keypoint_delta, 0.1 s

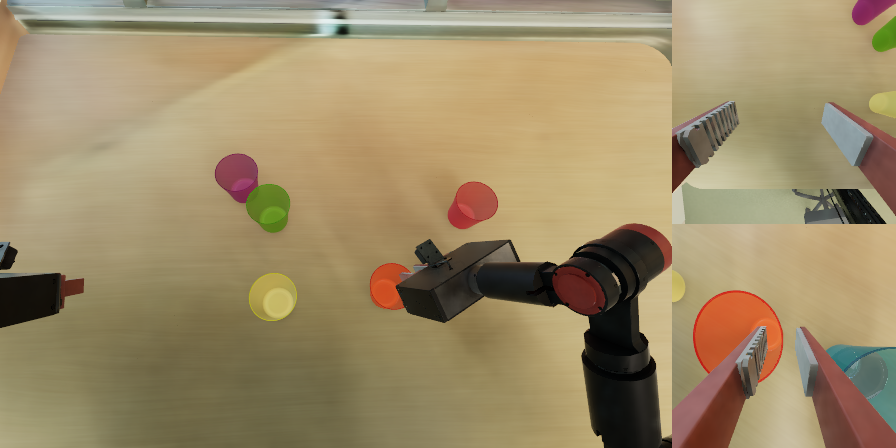R 152 593 125, -29 93 23, 85 14 51, 22. L -350 476 81, -1 96 27, 100 0 2, 70. Camera 682, 4 94 34, 100 -4 0

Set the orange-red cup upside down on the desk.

R498512501503501502496499498 L500501499500500499500500500
